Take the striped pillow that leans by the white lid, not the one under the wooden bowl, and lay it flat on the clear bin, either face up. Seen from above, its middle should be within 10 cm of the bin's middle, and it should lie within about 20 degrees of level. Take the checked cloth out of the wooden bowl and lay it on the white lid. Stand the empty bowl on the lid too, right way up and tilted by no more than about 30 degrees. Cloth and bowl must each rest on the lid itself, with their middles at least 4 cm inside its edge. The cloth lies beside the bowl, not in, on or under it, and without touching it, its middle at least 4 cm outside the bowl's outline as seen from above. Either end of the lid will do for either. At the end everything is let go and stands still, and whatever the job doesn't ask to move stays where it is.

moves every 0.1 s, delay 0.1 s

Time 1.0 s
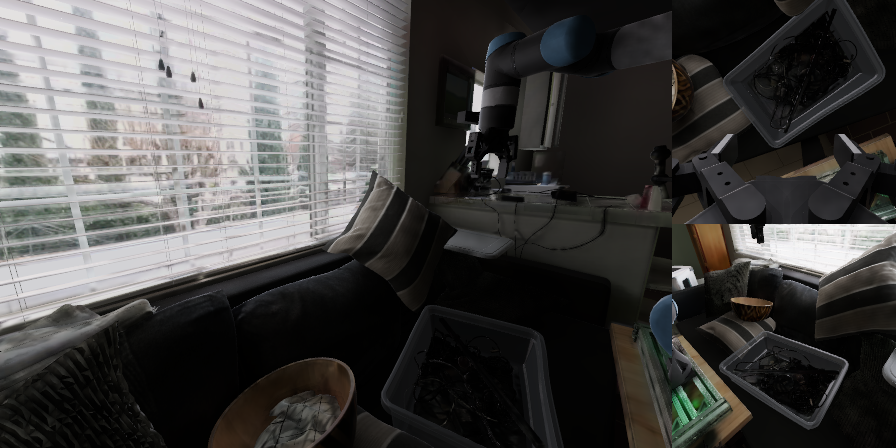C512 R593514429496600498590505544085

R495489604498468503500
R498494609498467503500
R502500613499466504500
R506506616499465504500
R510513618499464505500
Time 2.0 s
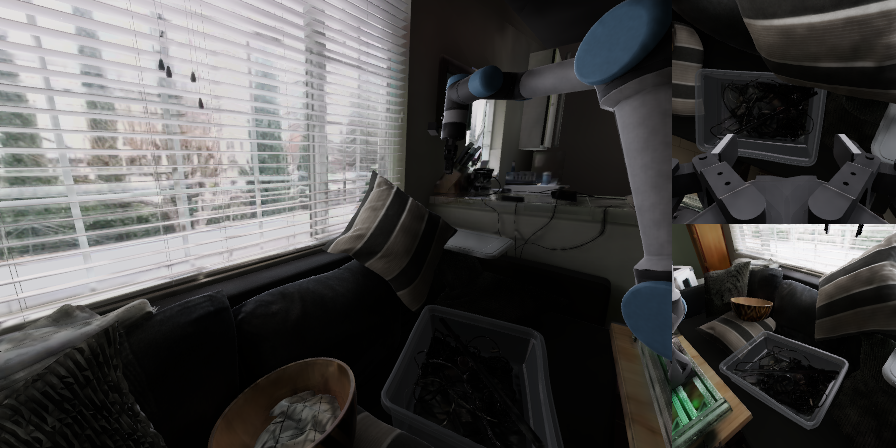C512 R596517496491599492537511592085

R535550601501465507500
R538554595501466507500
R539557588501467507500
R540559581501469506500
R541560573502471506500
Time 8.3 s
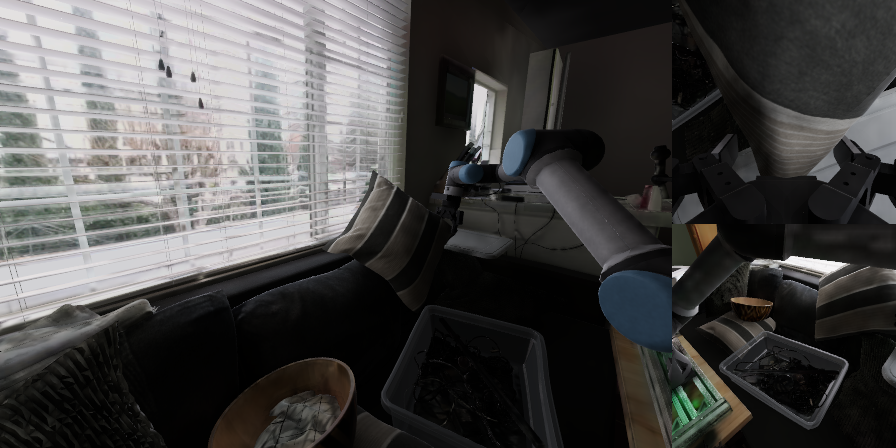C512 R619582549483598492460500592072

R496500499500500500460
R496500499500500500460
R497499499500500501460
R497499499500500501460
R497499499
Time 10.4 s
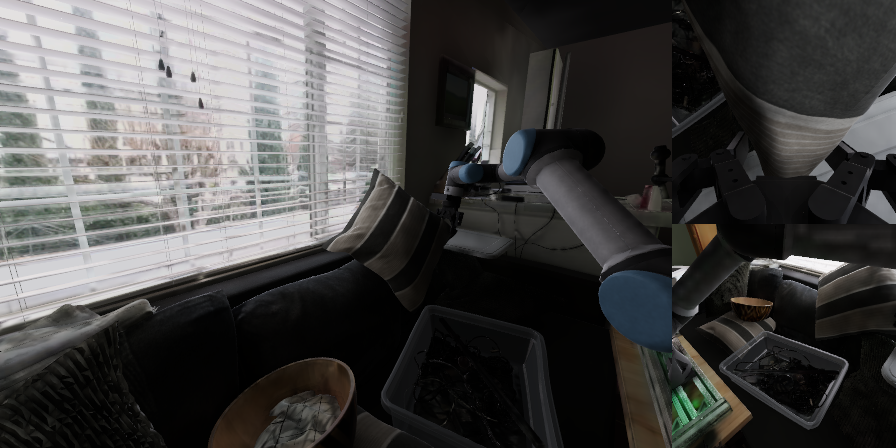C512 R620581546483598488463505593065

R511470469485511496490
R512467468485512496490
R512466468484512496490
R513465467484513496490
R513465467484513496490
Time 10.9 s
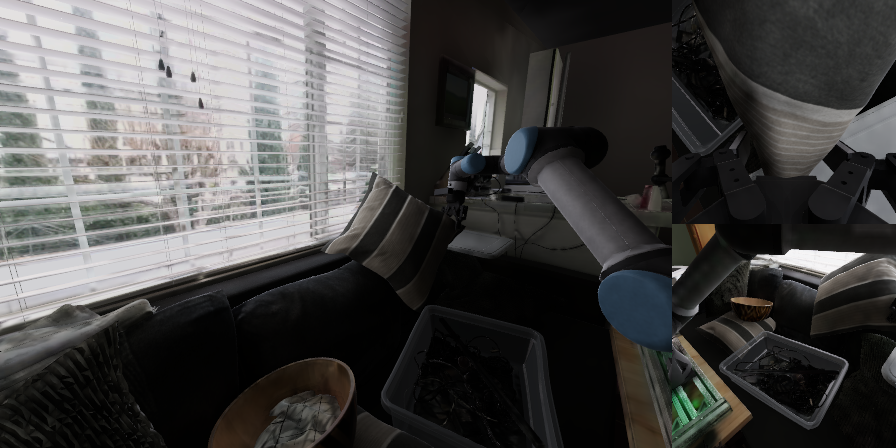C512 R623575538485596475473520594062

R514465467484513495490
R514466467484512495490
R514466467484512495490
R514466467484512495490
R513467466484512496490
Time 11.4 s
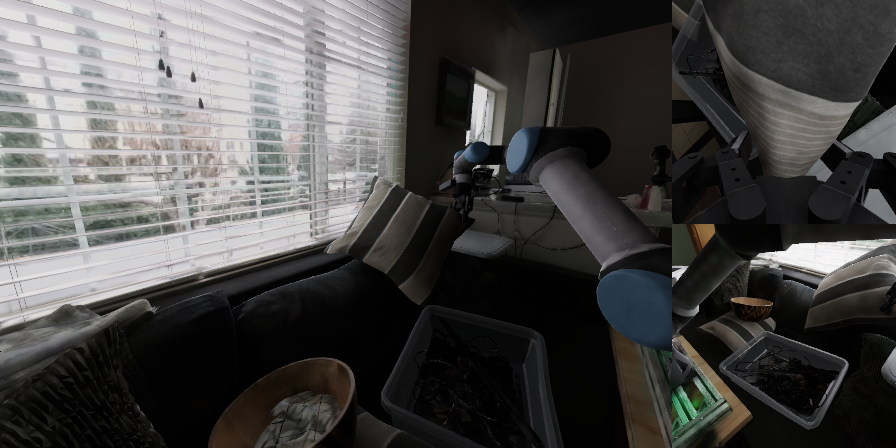C512 R627566528485591461486538592060

R513468466484513496490
R513469466484513496490
R513469466484513495490
R514468466484512495490
R513467467484512495490
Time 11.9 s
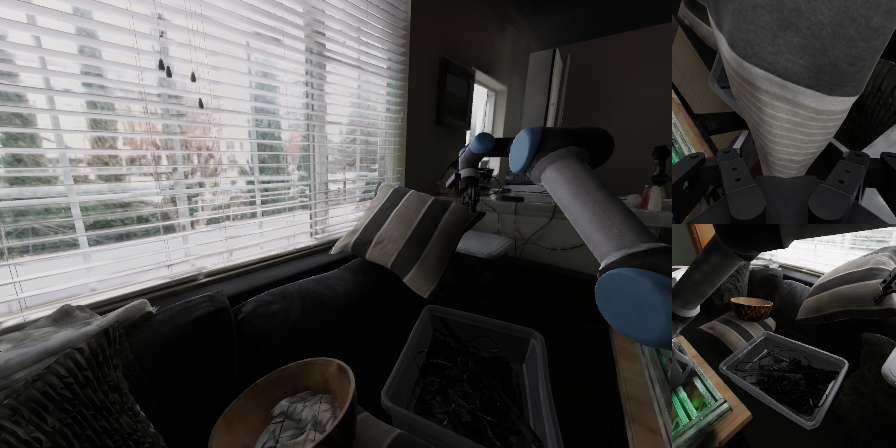C512 R631558518483583447500553584058

R513467467484512496490
R513467467484512496490
R513468467484513496490
R513468467484513496490
R513467467484513495490
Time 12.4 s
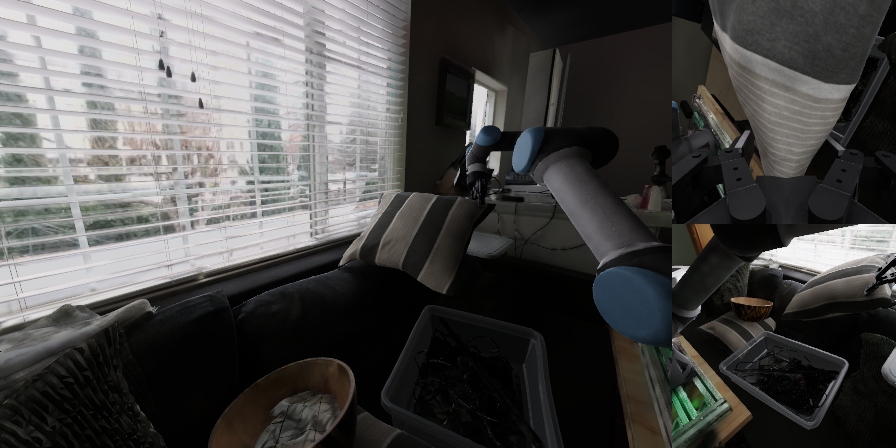C512 R635549507479573435513568572056

R513467467484513495490
R513466466484512495490
R512466466484512495490
R512466466484512496490
R512467466483513496490
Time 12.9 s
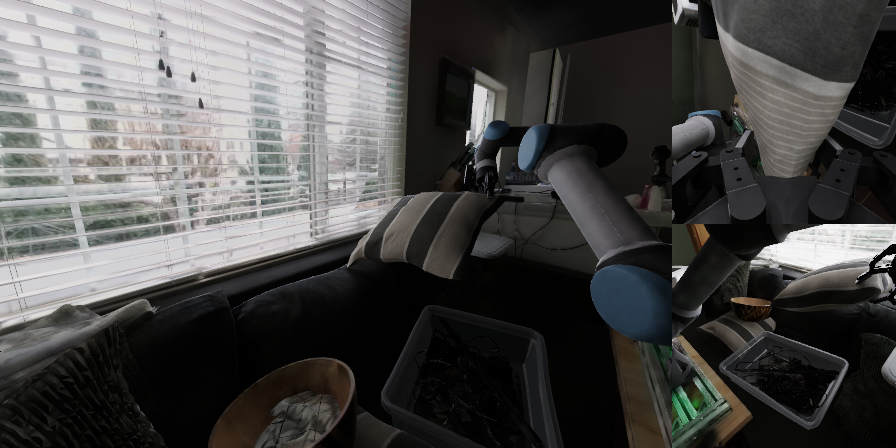C512 R639540497473562426525579556055

R512467466483513496490
R512467466483513496490
R512467466483513496490
R512468466484512495460
R512467466484512496460
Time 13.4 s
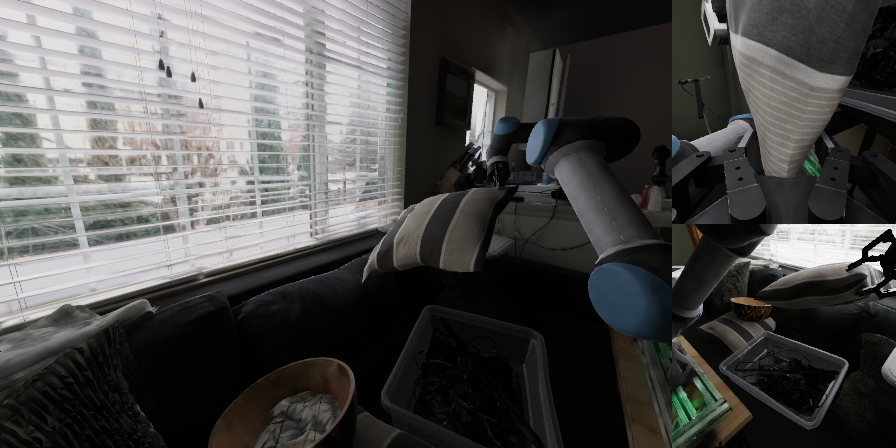C512 R643531487465549420535586537051

R511467465484512497460
R511466465485512500490
R511466464486511503490
R512465464488511509490
R512465464490510513490
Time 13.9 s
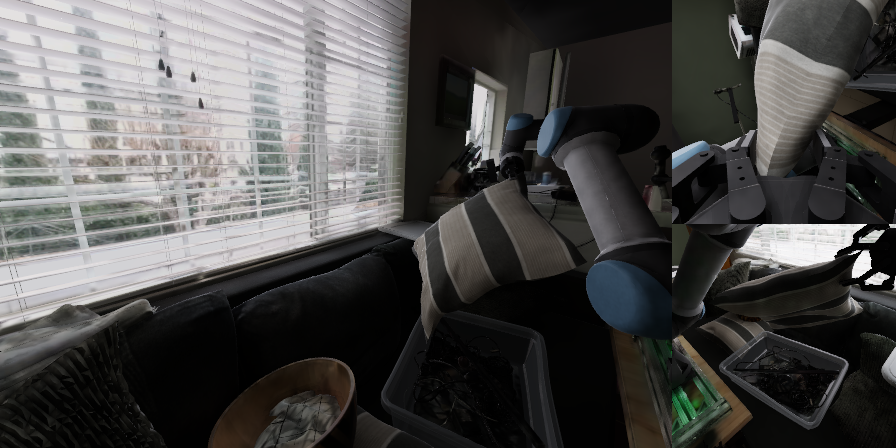C512 R647523477456536418539590519048

R511466465493509517490
R511466466495509520490
R510467466496508522490
R510468467497508522490
R509471471497507520490
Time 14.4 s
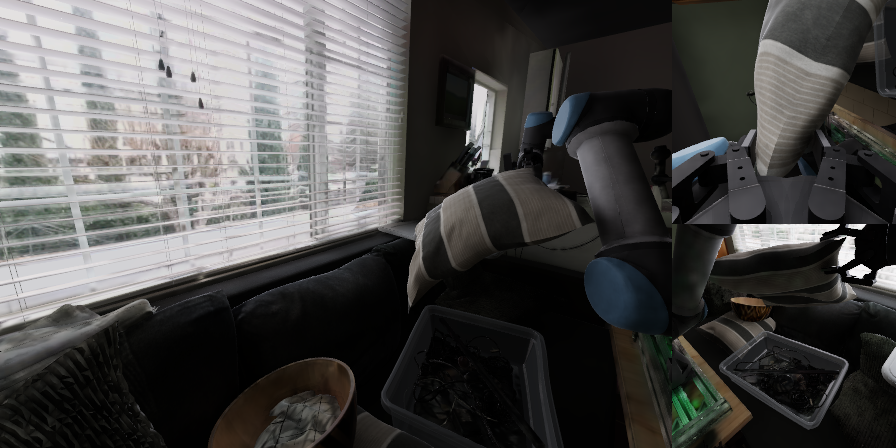C512 R651514468445522420525596510048

R507475475498506517490
R504481482499505512490
R502487488499503508490
R500491492500502504490
R499494495
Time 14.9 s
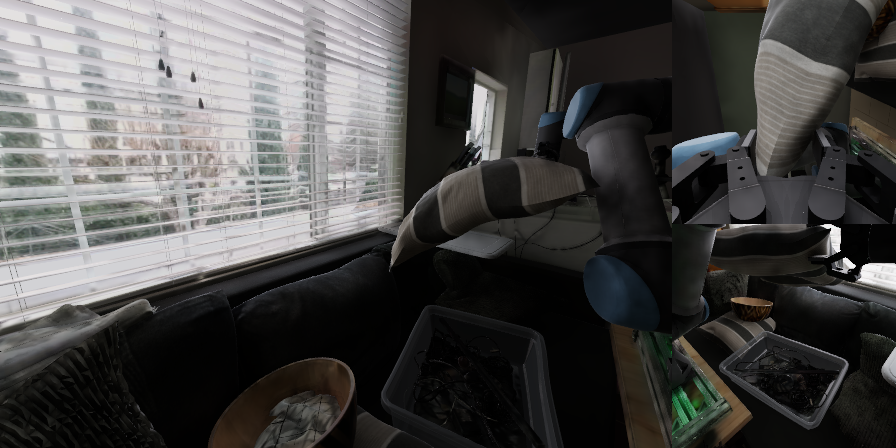C512 R653508462437511423509599507048

R499495497
R499496497
R499496498
R499497498
hold
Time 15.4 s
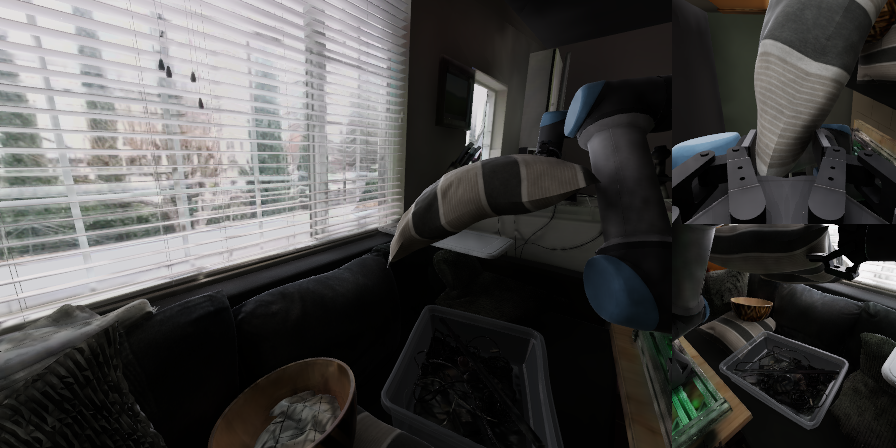C512 R653507461437511423508599507048

hold
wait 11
R503508502
R509529506500501502490
R518559511500502503490
R527595513500503505490
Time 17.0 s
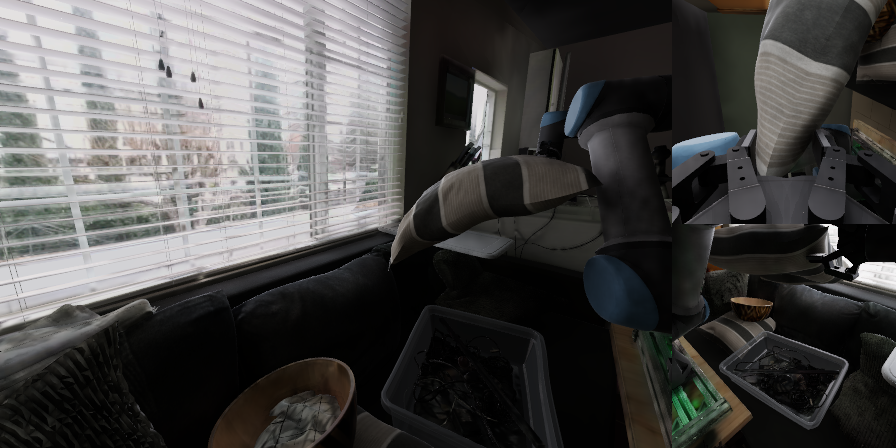C512 R654511462436510424508599507048

R535629511501504506490
R529610507501504505490
R530629499501505506490
R529643488501505507490
R522616487501504506490
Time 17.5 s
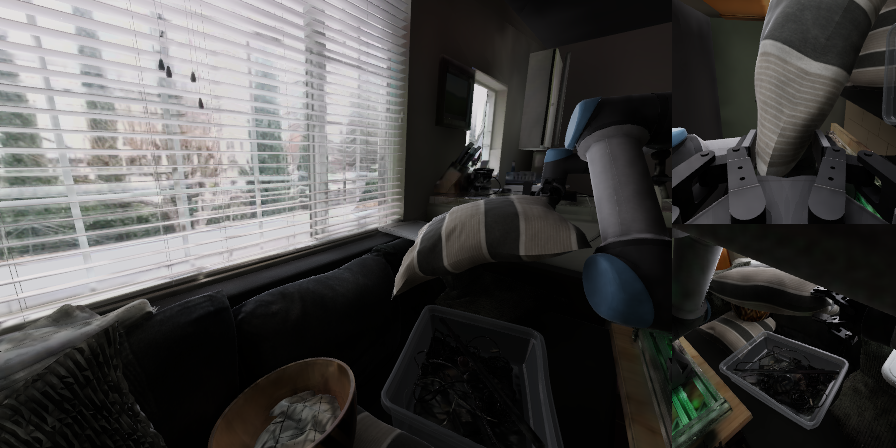C512 R663545465433508426503600508047

R520630476501505507490
R516635465502505507490
R511607469501505506490
R507609461501505506490
R502602457501505506490
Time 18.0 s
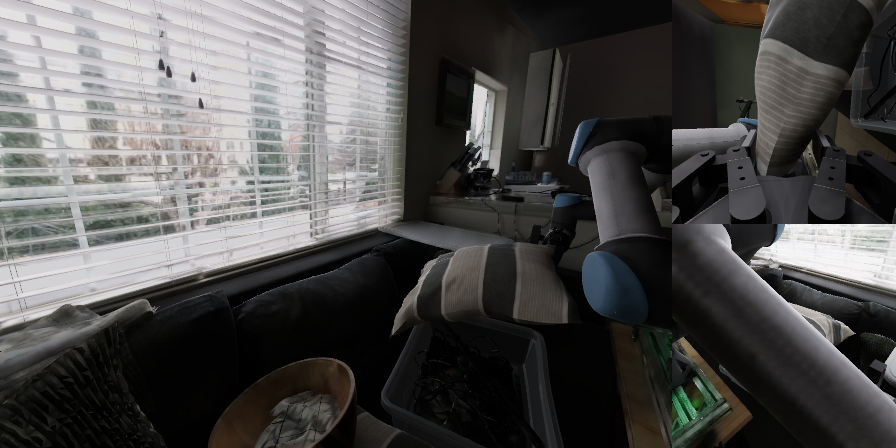C512 R668583457429504430497600509047

R499593457501504506490
R497575462501503505490
R497550473501502503490
R498529483
R499515490
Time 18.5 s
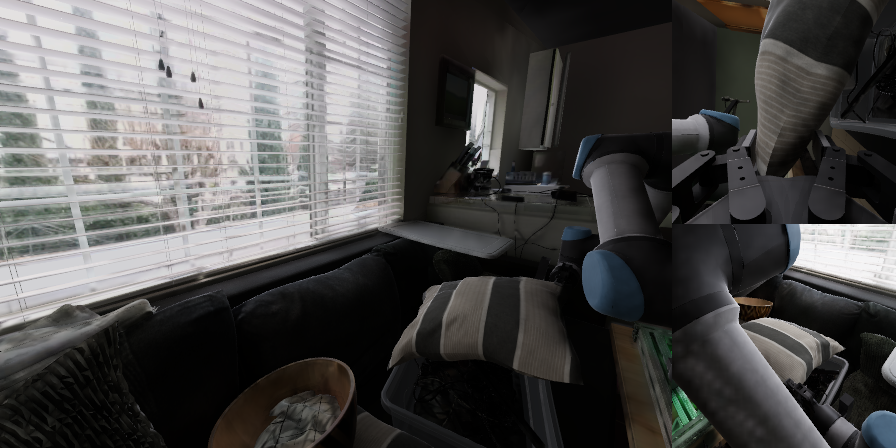C512 R668605447426502432493599511047

R499507494
R499503496
R499501498
hold
hold
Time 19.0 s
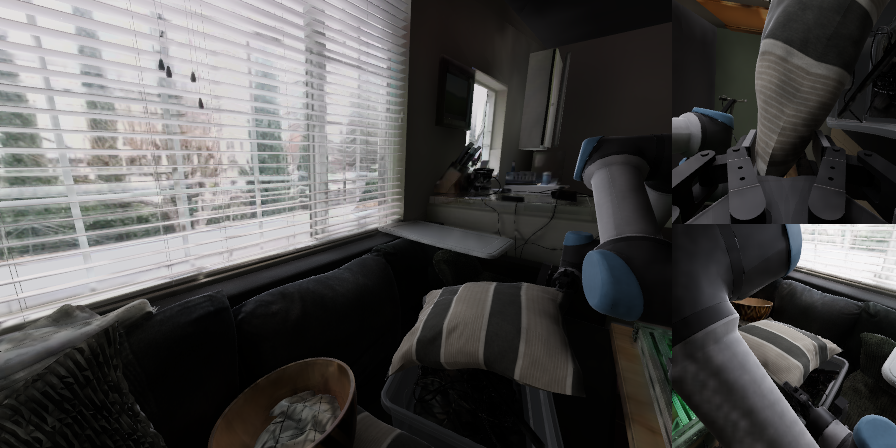C512 R668608445426502433492599511047

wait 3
R500505501501500501490
R500512501501500502490
R500518502502500503490
R500522502503500503490
R500524502503500504490
R500525502503500504490
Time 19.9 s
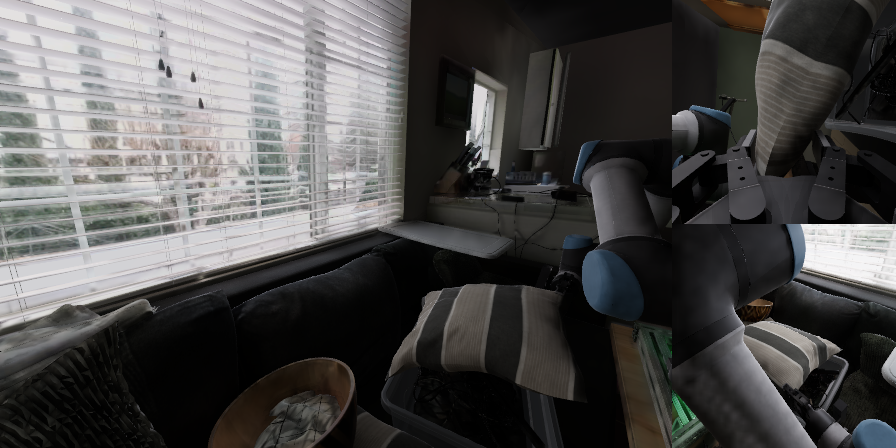C512 R668612446426501433490599512047

R500524502503500504490
R499522502503500503490
R499520502503500502490
R499519502503500502490
R499518502502500502490
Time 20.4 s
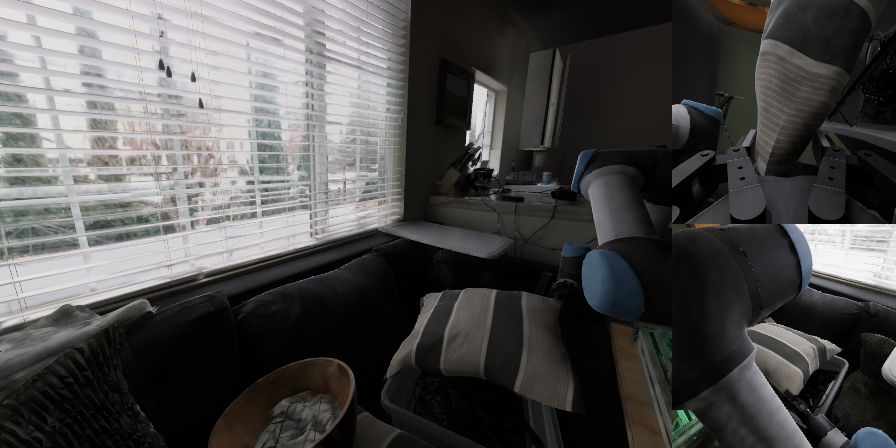C512 R668618446426499433486598515047

R499517502
R500516502502500502490
R500515502
R500514502
R499513502502500501490
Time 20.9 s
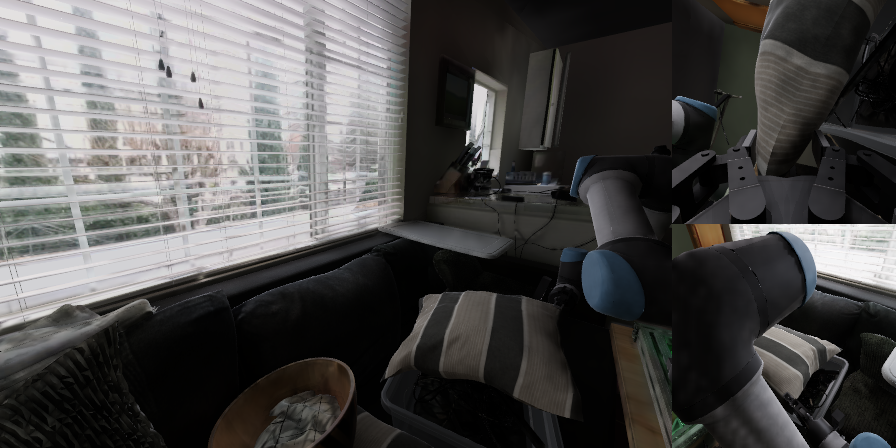C512 R668622446426499433484597516047

R499512502
R499511502
R499510502502500501490
R499509502
R499508502
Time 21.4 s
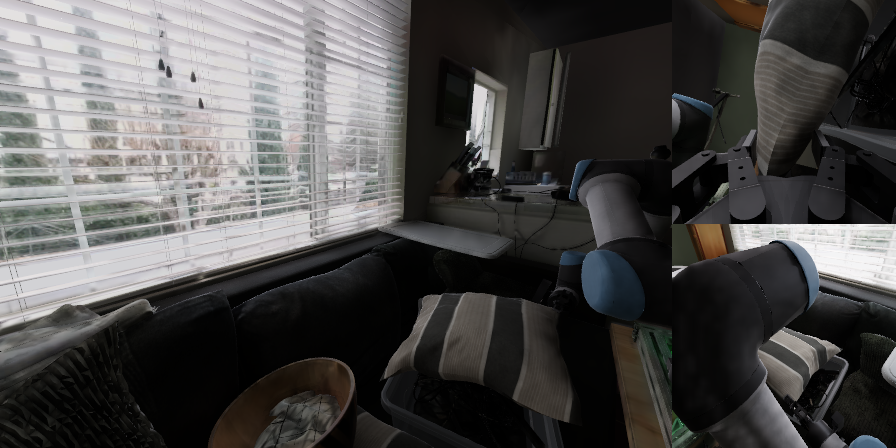C512 R668625446426498433482597517046

R499508502
R499507502
R499507502
R499506501502499500490
R499506501
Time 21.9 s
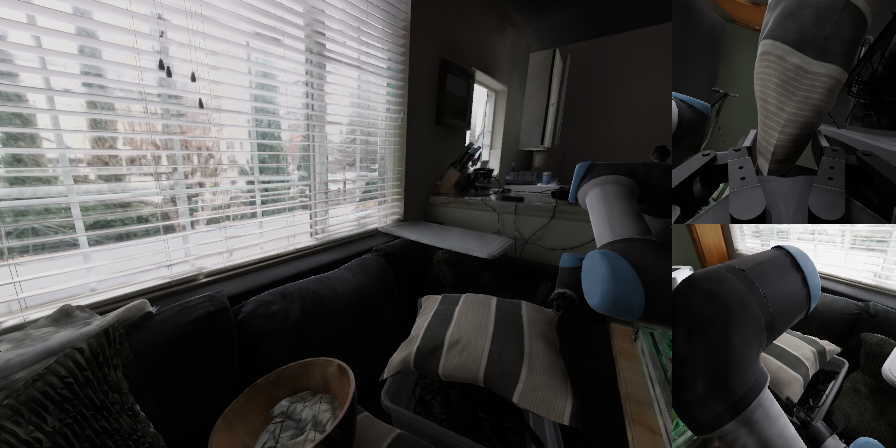C512 R668627446426498433482597518046

R499506501
R499506501
R500506502
R500506502501500500490
R500506502
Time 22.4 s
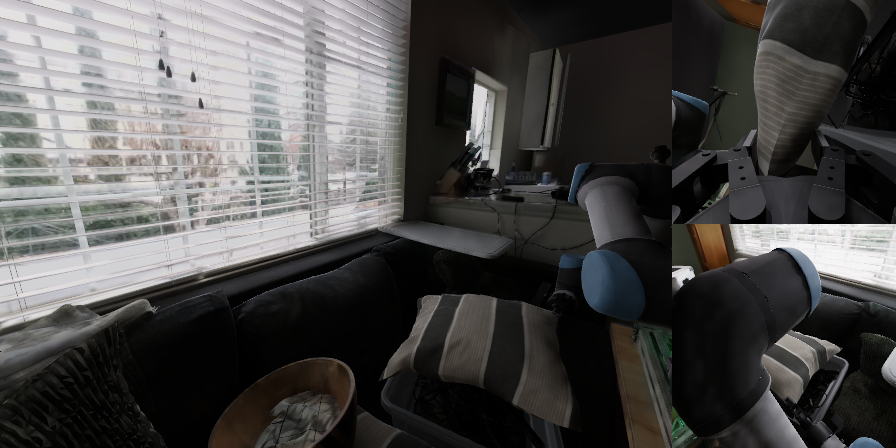C512 R668628446426498433481596519046

R499506501
R499505501
R499505501
R500504501
R500503502
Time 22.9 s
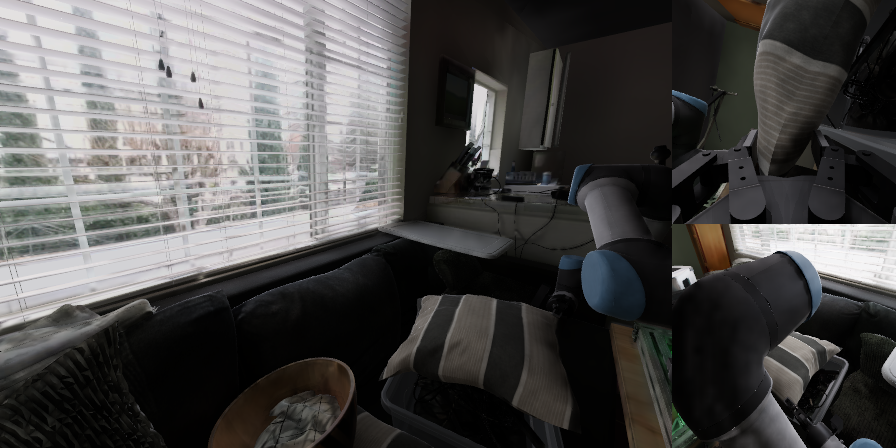C512 R668629446426498433481596519046

R500502502
R500502502
R500502501
hold
hold
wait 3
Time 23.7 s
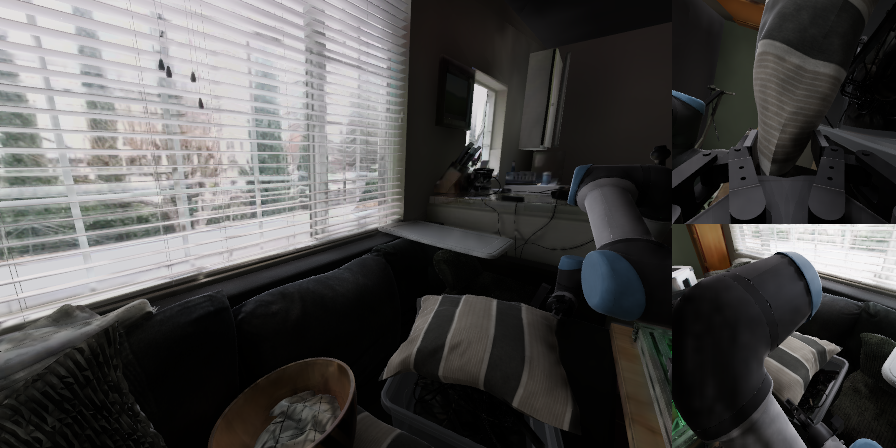C512 R668630447426499433481596520045

hold
R500499500500500501523
R500499500500500501523
R500499500500500501523
R500499500500500501523
R500499500500500500518
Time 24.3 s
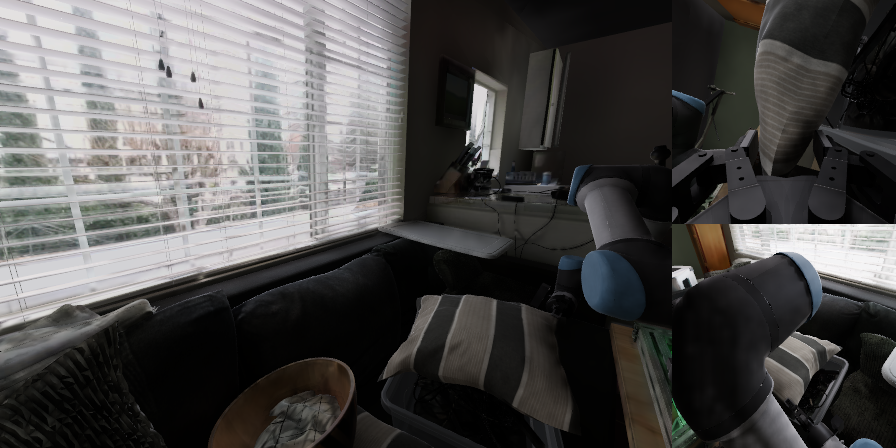C512 R668630447426499433481596520064

hold
hold
hold
hold
hold
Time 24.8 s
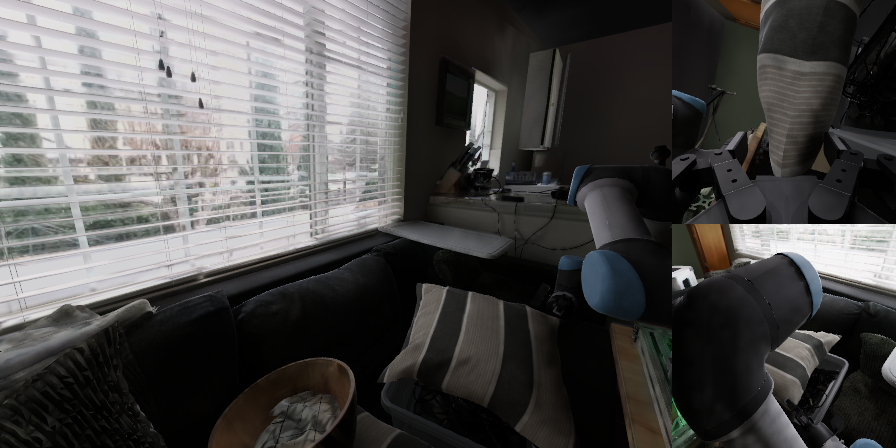C512 R668630447426499433481596520068

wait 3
R504499504
R509499508
R513499512
R516499514
R518500515
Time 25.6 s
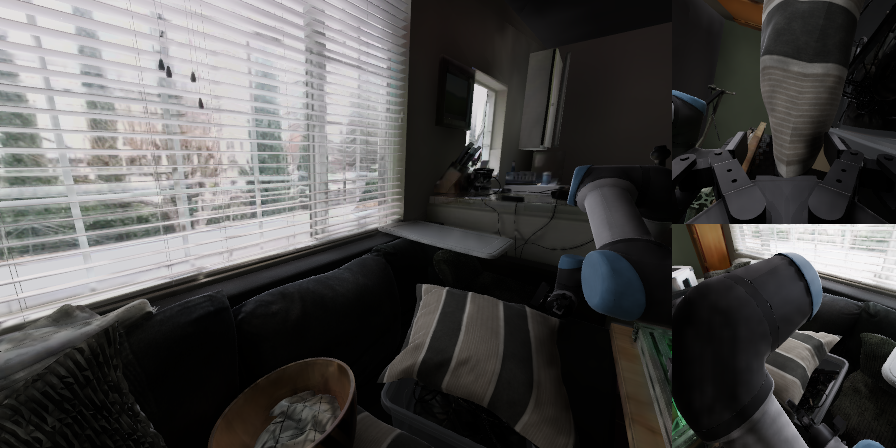C512 R669629449426499433481596520068

R519500516
R520500516
R517501513
R517499513
R517498513
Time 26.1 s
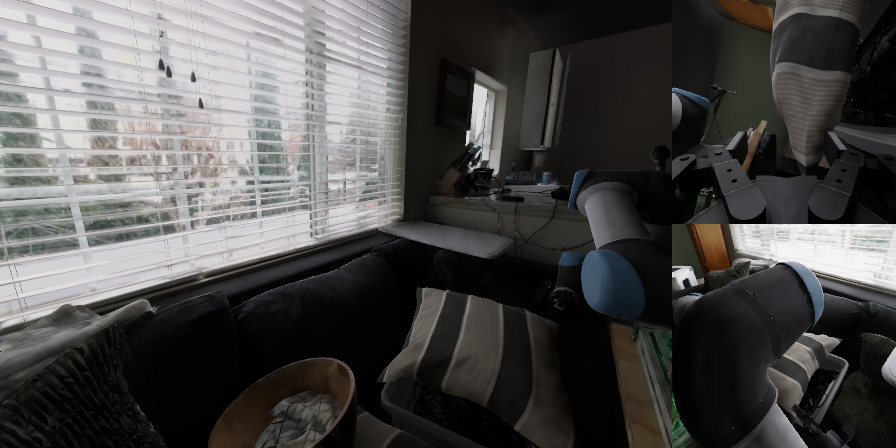C512 R674629453426500433481596520068

R518496514500500500500
R518496515501501499500
R519495515
R519495515
R518495514501501498500
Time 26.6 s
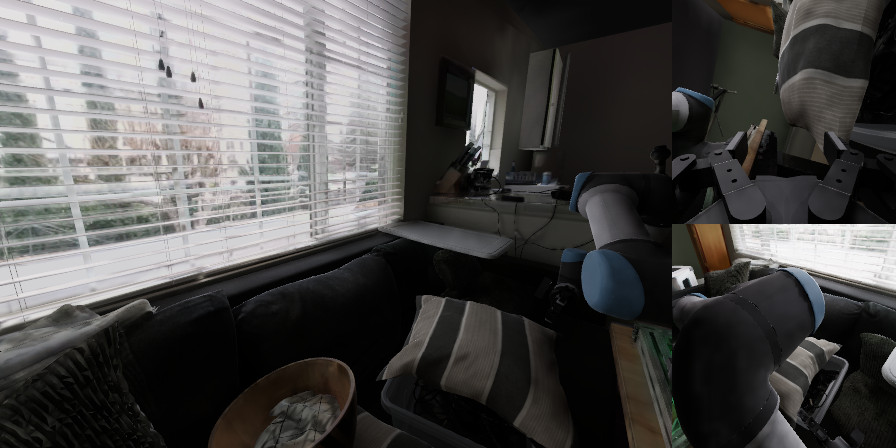C512 R679627458426501433482596521068

R512476512504502493500
R506457510508503487500
R501439508511504481506
R497426506514505478506
R494419505515505476509
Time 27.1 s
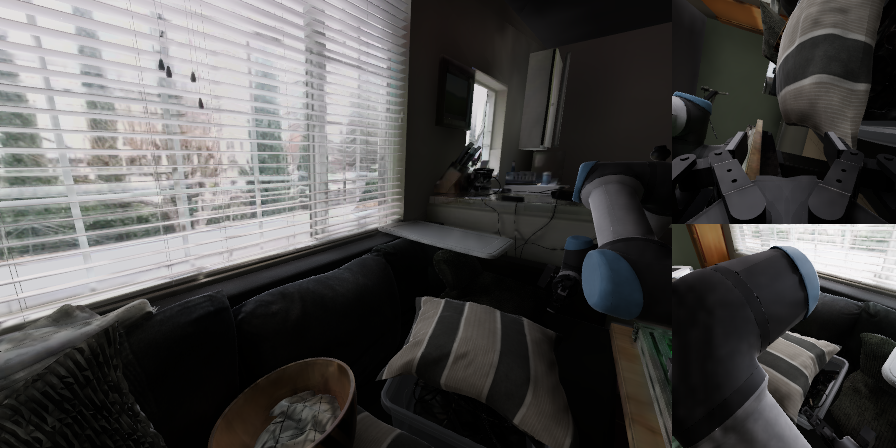C512 R681616462425514435494596528068

R493415504516505475509
R492414504516505475506
R491413504516505475506
R491413505516506475506
R491413505516506475505
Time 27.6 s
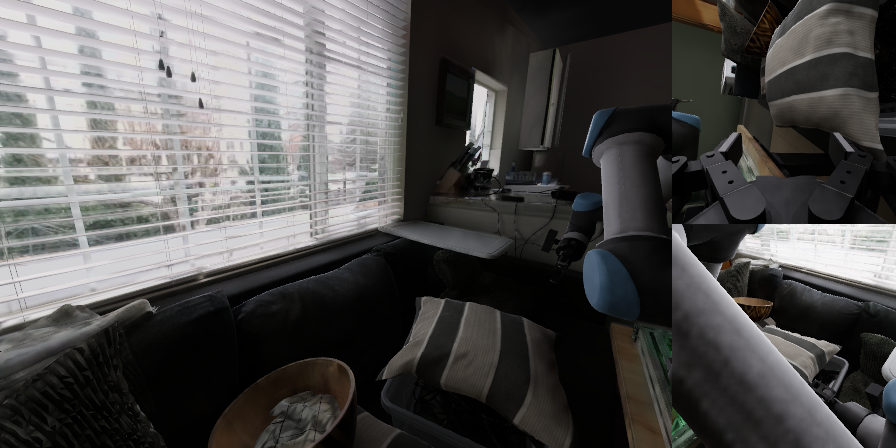C512 R679590463430543444520588543079

R491413505516506474506
R491413505516505474505
R493434503512504480500
R495455502509503487500
R497474501505502493500
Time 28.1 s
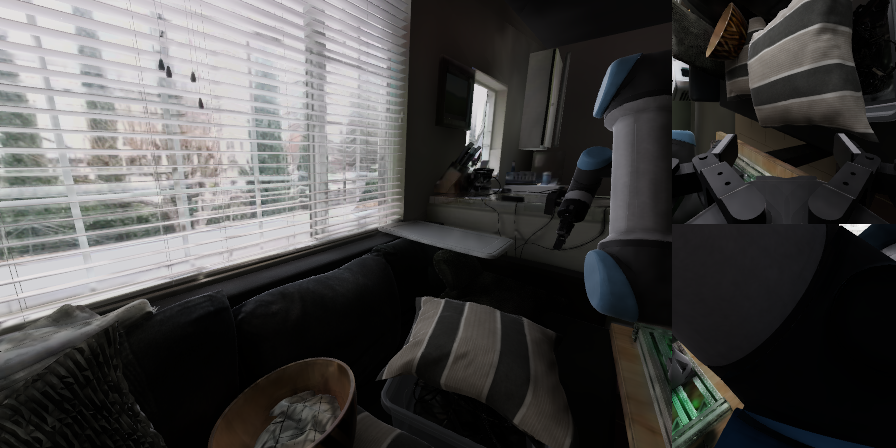C512 R677566465441567456543573554085

R498487500503501497500
R499494500
R499498500
hold
hold
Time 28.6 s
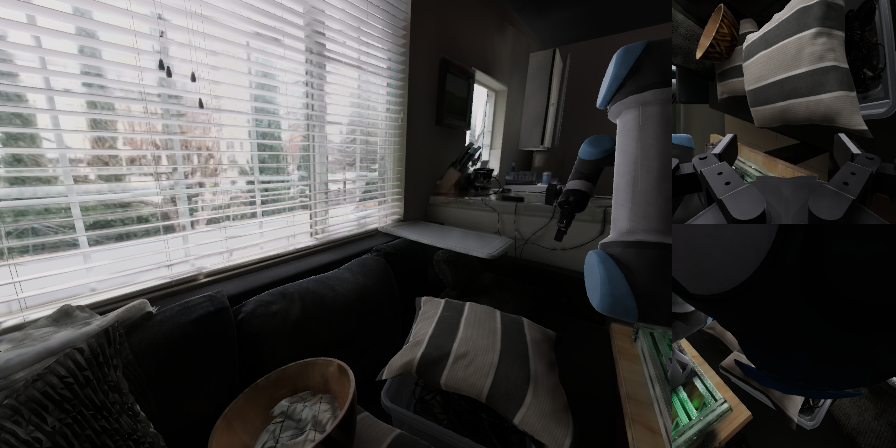C512 R677563465442570458545570555085

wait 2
R498502501499499499500
R490504505499498498500
R478508511499495496500
R463513518499492494500
R445519525498489492500
R426524529499486489500
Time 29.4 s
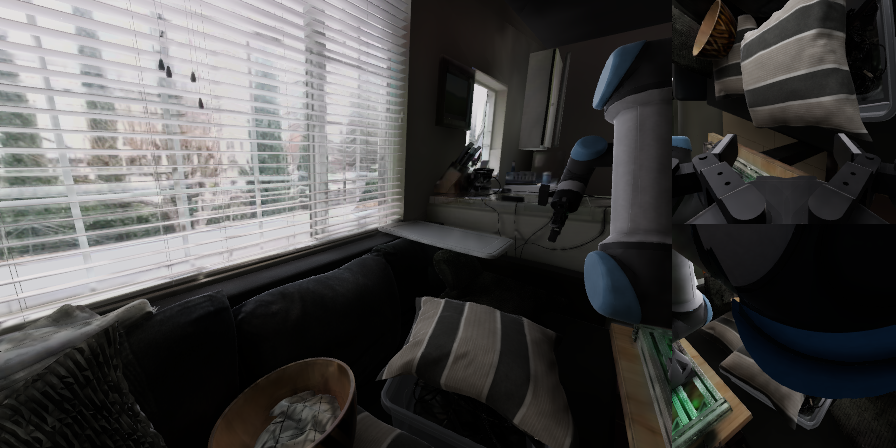C512 R672564467446571456545569556085

R407529532499484487500
R388533531500481484500
R369537528502479483500
R394530520502484486500
R380533513504483486500
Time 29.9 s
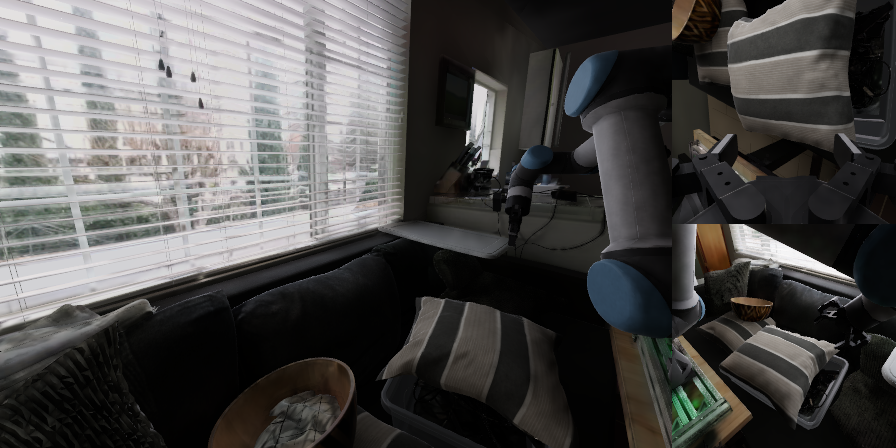C512 R643572475465577448544563564085

R365536504505482485500
R390529501505485488500
R370533491507483487500
R403525491505488491500
R379530479507485490500
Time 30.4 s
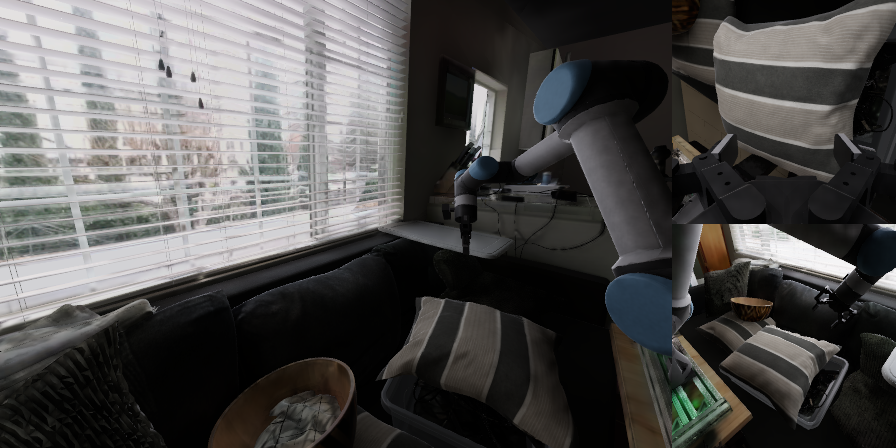C512 R607581477485584447540554574085

R357535464510483489500
R381530468508486491500
R361534450511484491500
R398526460508488493500
R379531441510486493500
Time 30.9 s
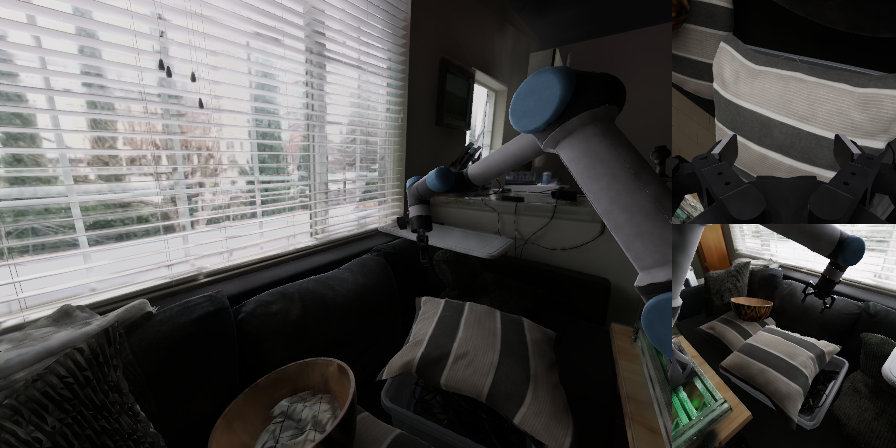C512 R566591466503589455532542585085

R409524453508490495500
R388529432510488495500
R415523446508491497500
R396528423510488497500
R421522439508491498500
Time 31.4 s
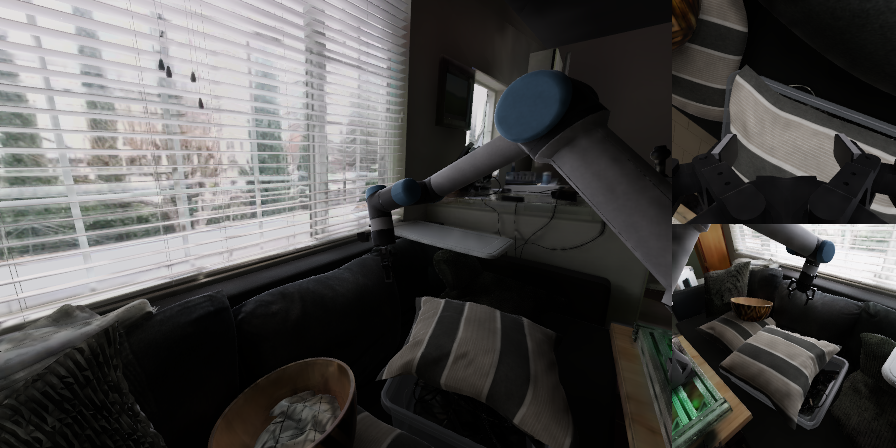C512 R536598449512593464523532592085

R405526416510489498500
R396529396511488499500
R416525412509490499500
R412527396510489500500
R438521422507492500500
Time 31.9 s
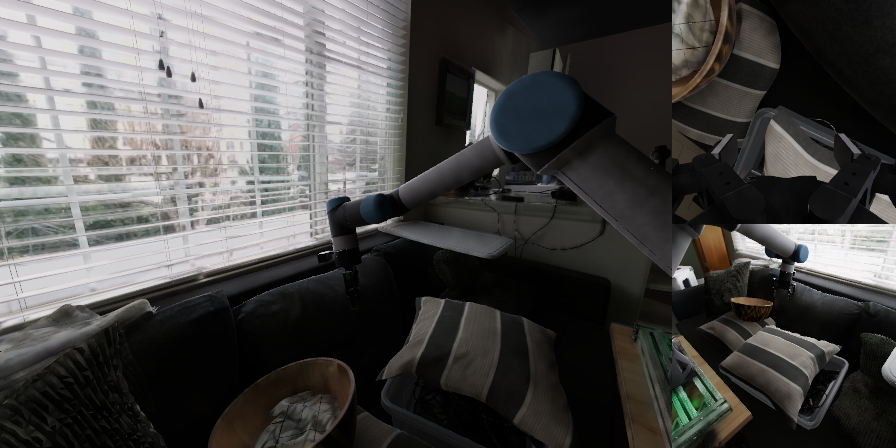C512 R508605423517596476513523597085

R436522409508491501500
R436523400508491502500
R437524392509491502500
R452519414507493502500
R459518419506493502500
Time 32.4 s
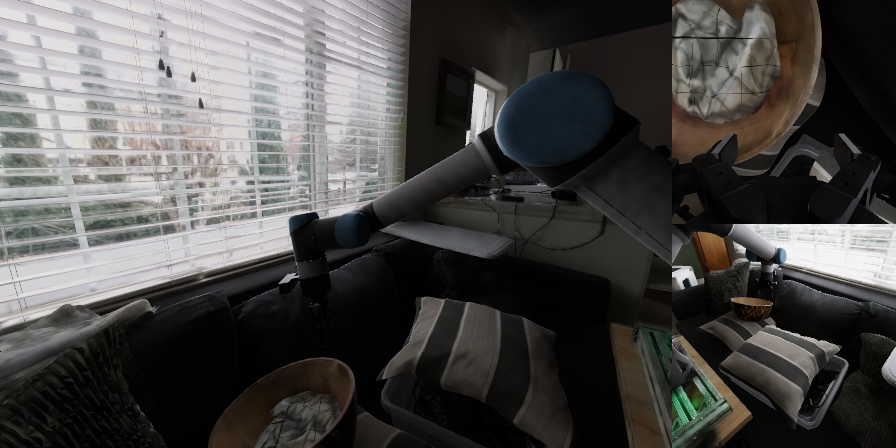C512 R490610397517597484504515599085

R468515432505494502500
R476513447504496501500
R484510464502497501500
R491507479
R495505489
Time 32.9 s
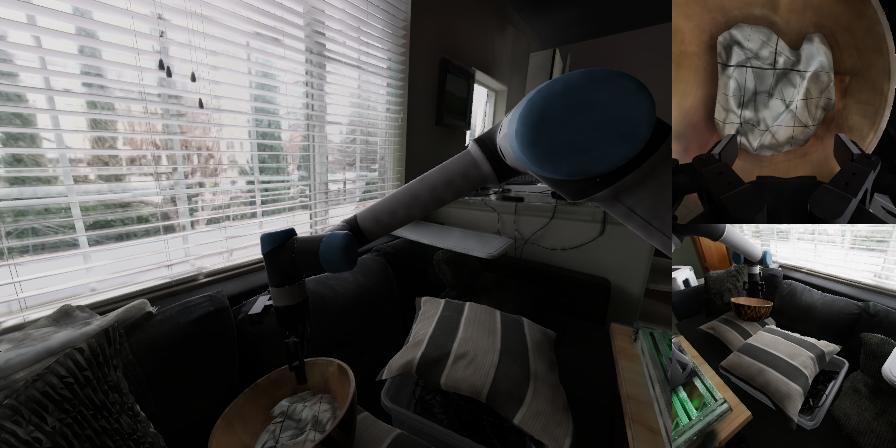C512 R481614378516598490498510599085

R497504495
R498504498
R499503500
R499503500
R500502500
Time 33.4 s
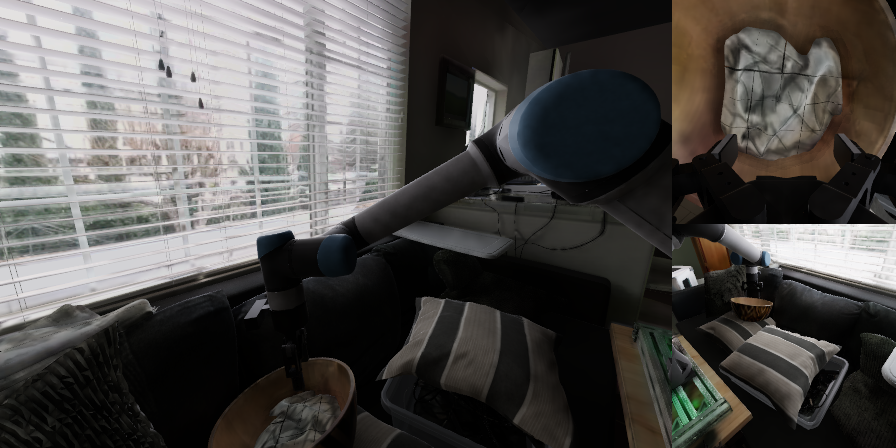C512 R480615376516598490498510599085

hold
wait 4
R504504499501501500500
R507509497
R511513496501503500500
R513515495501503500500
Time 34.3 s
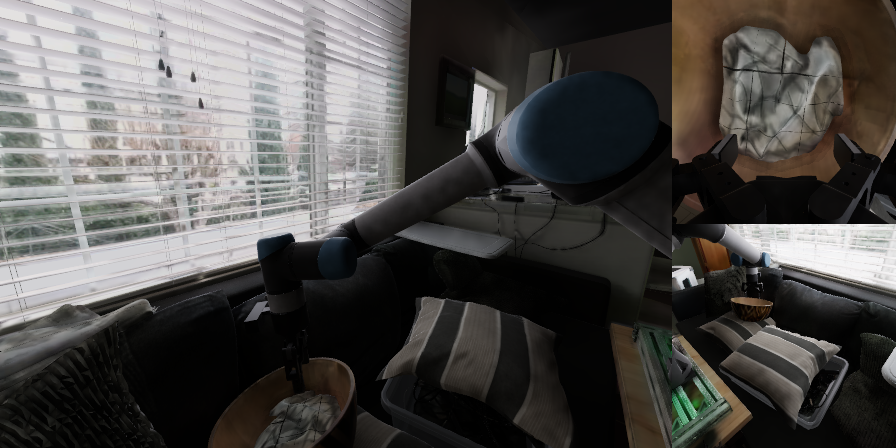C512 R481617375516598491498510600085

R514516494501504500500
R515516494501504500500
R512512495500503500500
R512512495500503500500
R512512495
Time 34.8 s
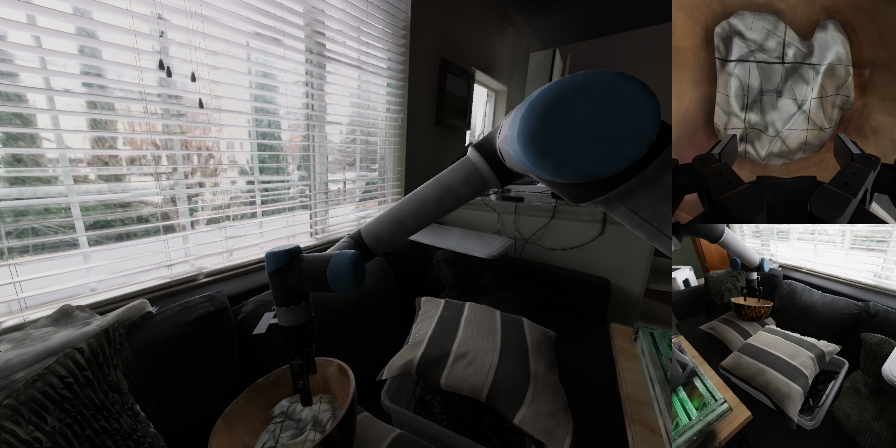C512 R485623373516598490502509600085

R513513495501503500500
R513514495501503500500
R514515494501504500500
R514515494501504500500
R512512495501503500500
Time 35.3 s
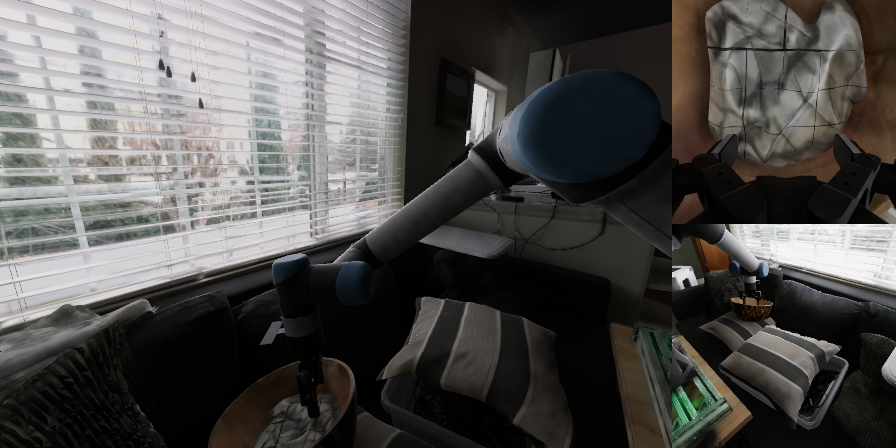C512 R489628372516598490505509599085

R510514496
R508515496
R507518497
R506521497
R506522497
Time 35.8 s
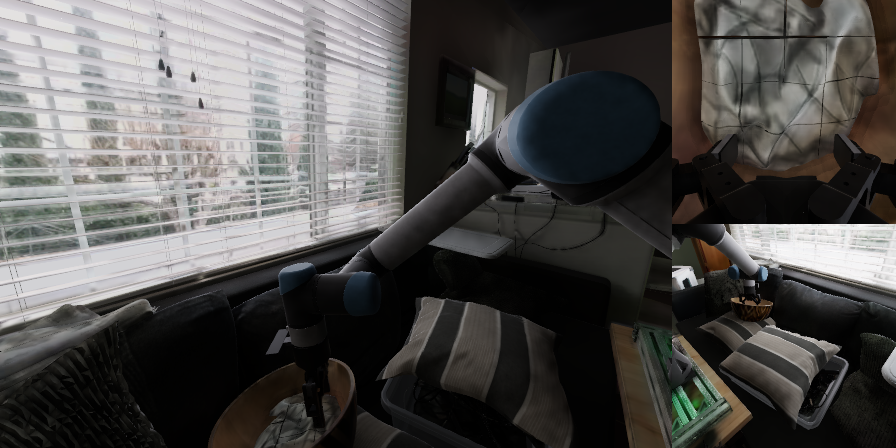C512 R492632371516598491507508599085

R506522497
R506521497
R506519497
R505518497
R505516497
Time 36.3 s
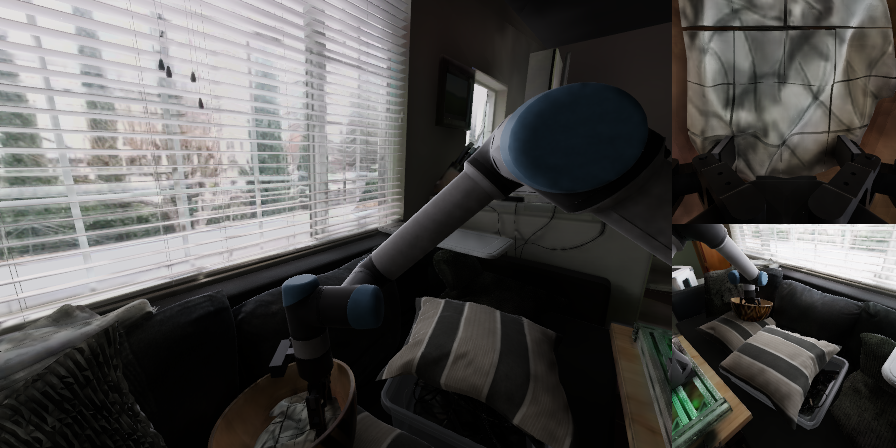C512 R493638370515598491507508599085

R505515498
R504514498
R504513498
R504512498
R504511498
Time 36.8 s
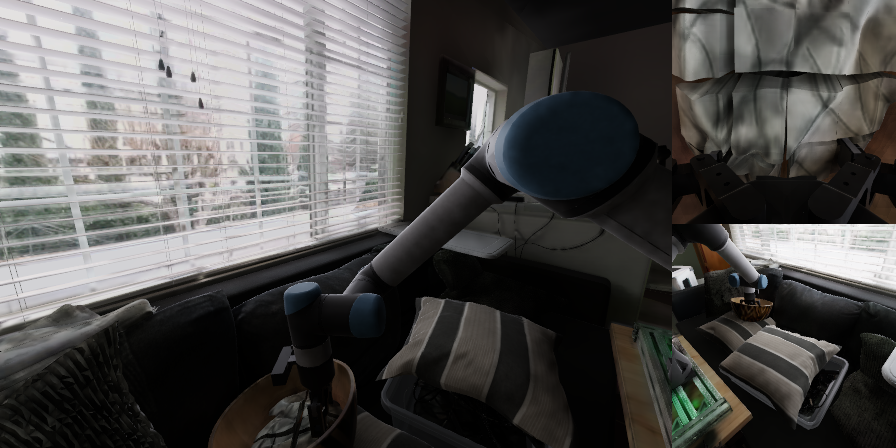C512 R493642370515598491507508599085

R504510498
R503509499
R503509499
R503508499
R503507499
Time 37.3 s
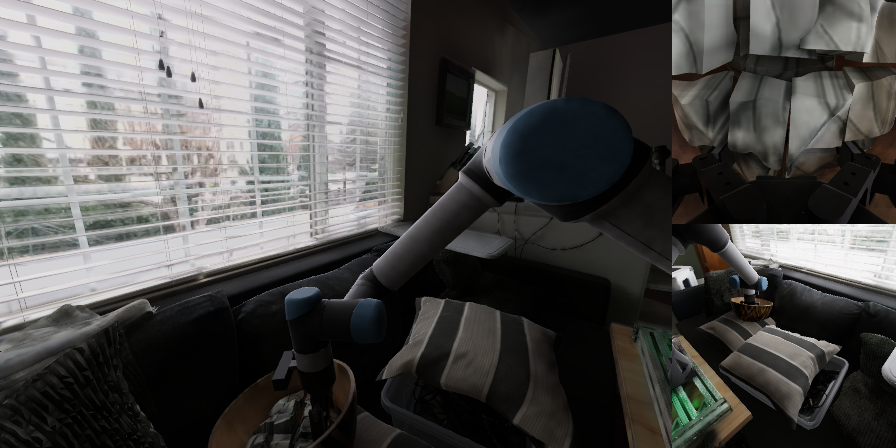C512 R494644369515598491507508599085

R503506499
R503506499
R503506499
R503506499
R502506499
